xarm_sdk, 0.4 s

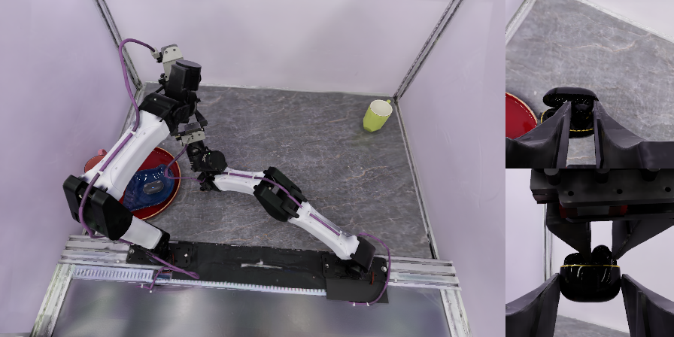R 380 254 273, 67 31 67, 40 -91 2, 54. L 400 252 307, 84 36 -41, 42 -91 6, 18. Camera -191 6 919, 50 3 -87, 7 -100 1
right.set_servo_cartesian([379.9, 253.9, 272.5, 1.7, -47.9, -157.4])
right.set_gripper_position(551)
left.set_servo_cartesian([399.9, 251.7, 306.9, 171.7, -65.2, 32.2])
left.set_gripper_position(179)

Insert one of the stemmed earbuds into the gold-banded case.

right.set_servo_cartesian([378.8, 254.1, 275.1, 1.0, -47.4, -156.7])
right.set_gripper_position(131)
left.set_servo_cartesian([397.9, 251.0, 305.9, 173.3, -65.0, 29.9])
left.set_gripper_position(0)
